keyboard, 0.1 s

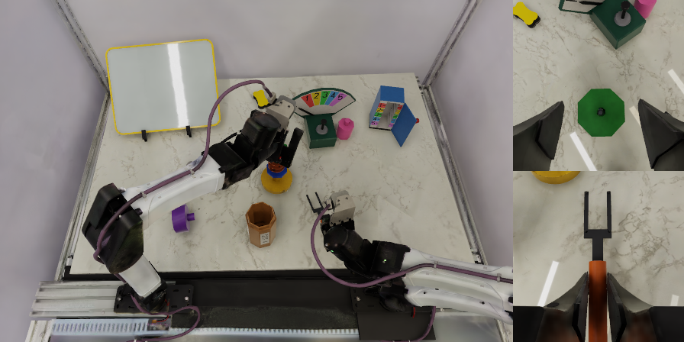R 161 894 340, -25 51 82, 96 -1 30, 18. L 34 757 518, 43 50 75, 86 1 -51, 79. Camera 963, -3 87 50, 100 3 0

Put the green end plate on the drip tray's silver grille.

R> x18 L> d1 f5 w1
